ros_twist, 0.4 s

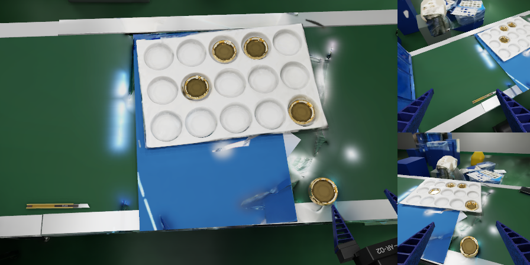R 240 -322 214, 92 26 -30, 27 -96 2, 103. L 245 424 346, 76 -29 -58, -38 -92 -4, 103. Camera 163 -17 879, 30 -1 -95, 0 -100 1

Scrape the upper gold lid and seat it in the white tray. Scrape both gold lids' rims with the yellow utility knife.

right_twist: {linear: {x: 0.005, y: -0.003, z: -0.037}, angular: {x: 0.00, y: 0.02, z: 0.02}}
right_gripper: {position: 0.103}
left_twist: {linear: {x: 0.002, y: -0.016, z: -0.099}, angular: {x: -0.38, y: 0.31, z: 0.37}}
left_gripper: {position: 0.092}
